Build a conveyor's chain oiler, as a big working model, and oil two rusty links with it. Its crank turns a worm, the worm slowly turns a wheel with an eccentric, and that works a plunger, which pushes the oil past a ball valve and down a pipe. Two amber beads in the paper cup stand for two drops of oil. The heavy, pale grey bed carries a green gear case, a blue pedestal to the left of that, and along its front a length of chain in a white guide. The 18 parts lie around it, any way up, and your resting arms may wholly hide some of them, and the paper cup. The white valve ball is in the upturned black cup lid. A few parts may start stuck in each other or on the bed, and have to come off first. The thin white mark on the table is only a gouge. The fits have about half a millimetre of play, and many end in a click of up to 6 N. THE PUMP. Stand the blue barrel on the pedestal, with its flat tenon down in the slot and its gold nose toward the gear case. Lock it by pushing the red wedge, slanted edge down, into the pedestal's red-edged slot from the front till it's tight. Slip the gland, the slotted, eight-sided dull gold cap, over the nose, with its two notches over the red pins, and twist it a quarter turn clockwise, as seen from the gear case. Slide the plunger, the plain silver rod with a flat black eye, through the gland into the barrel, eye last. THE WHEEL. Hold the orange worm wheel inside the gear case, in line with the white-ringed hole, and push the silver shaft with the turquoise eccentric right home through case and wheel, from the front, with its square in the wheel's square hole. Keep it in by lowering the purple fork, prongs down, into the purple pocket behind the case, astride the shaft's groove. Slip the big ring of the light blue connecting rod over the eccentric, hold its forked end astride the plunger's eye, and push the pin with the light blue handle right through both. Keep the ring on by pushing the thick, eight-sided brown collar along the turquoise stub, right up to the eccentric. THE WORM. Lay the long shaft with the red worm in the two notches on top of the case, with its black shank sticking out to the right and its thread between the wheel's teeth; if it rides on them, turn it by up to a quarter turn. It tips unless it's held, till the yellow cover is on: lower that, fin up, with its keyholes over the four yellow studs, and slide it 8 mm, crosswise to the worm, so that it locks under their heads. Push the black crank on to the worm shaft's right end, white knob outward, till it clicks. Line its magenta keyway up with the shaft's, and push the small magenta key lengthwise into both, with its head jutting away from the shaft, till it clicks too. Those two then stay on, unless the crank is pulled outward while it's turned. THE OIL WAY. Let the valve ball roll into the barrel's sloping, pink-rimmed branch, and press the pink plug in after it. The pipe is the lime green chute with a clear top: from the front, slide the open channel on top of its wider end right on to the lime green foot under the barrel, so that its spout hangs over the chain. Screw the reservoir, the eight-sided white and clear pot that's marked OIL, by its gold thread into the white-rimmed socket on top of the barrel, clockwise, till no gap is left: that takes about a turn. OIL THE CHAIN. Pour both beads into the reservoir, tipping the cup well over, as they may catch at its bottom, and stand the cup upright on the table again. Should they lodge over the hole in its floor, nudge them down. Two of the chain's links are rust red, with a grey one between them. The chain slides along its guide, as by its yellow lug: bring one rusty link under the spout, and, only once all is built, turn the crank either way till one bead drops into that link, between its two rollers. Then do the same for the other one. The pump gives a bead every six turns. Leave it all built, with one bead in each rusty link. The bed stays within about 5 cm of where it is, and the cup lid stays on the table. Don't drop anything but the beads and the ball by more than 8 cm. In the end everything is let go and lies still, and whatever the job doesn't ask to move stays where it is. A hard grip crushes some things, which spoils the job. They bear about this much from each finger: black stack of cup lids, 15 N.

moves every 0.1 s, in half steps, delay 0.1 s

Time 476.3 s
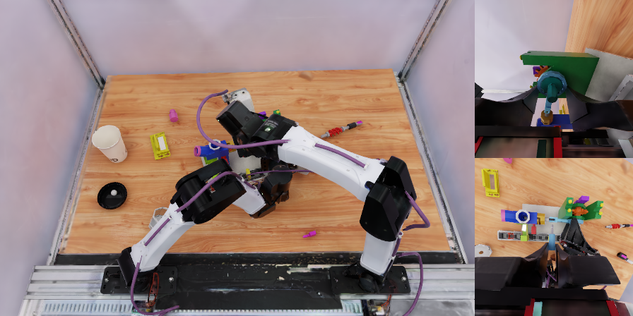C559 R501693375484572567594490533013 L516717396504501600505600498059

L495504497
L495504497
L495504497
L494504499
L495504497
L495504497
R498510499498502495490 L496502500
R497522498498502492490
R497532498497504489490 L499502502500498504490
R502540497496506486490 L501500503
R503538495497508485490
R501538494497508485490
R500536491498508483490
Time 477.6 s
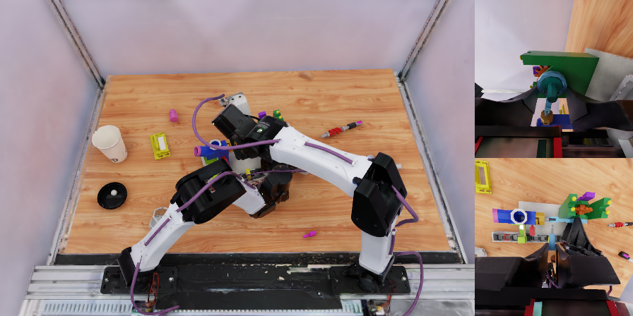C559 R500699376489575565594487531013 L516717396504501600505600498059

R502532492497508485490
R507520492499508486490
R507514495500506488490
R509510496502504492490
R508512498502502492490
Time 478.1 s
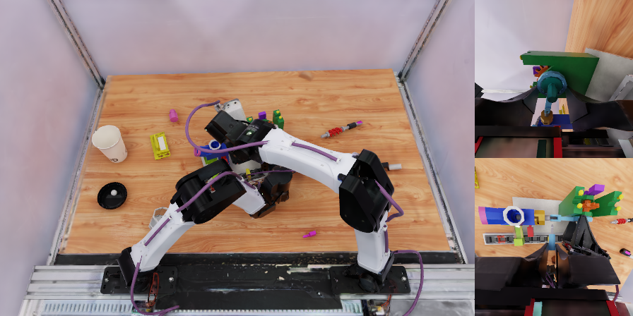C559 R499705376494577564594483529013 L516717396504501600505600498059

R509516500502502492490
R508522502501502494490
R508526502501502494490
R509524500502502492490
R513524498500502491490
R516524495499502490490
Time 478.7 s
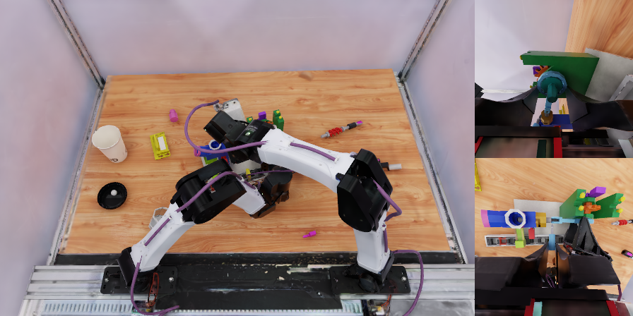C559 R498705377493576565595484528013 L516717396504501600505600498059

R516524495499502490490
R517522494499502490490
R517522494499502490490
R516520495499502490490
R511514497499502493490
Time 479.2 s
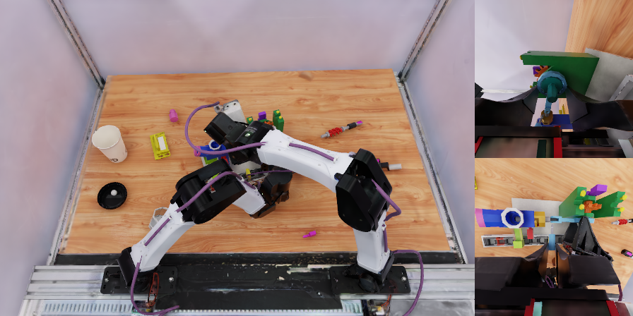C559 R499707377495576564594482528013 L516717396504501600505600498059

R505506498
R504502498
R502500497
R502500497
R500500496
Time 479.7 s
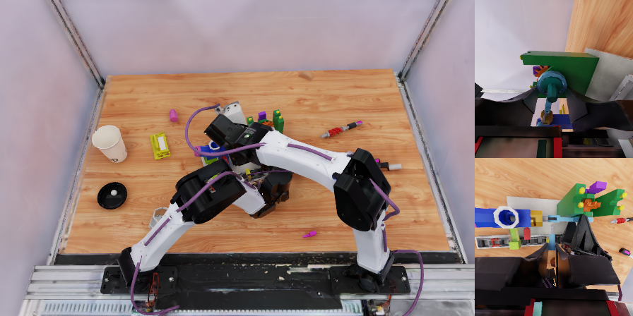C559 R500708377498576565594480527013 L516717396504501600505600498059

R500500496
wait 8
R496498502
R495500504
R494500506
R492500509
R490500513
R488500516
R488494521
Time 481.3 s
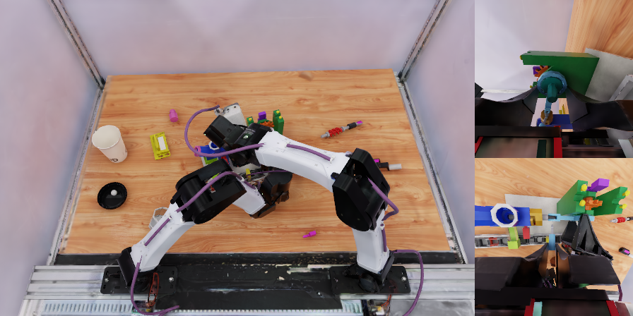C559 R500709377499577564594479527013 L516717396504501600506600498059

R487488523
R487482527503498506490
R488480530503498506490
R490482526504498505490
R486482524504498505490
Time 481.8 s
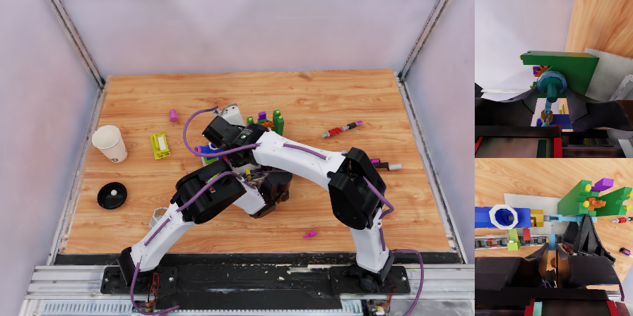C559 R499710377499577564594478527013 L516717396504501600506600498059

R490484522
R490484522
R491482520
R491482520502498504490
R492486518
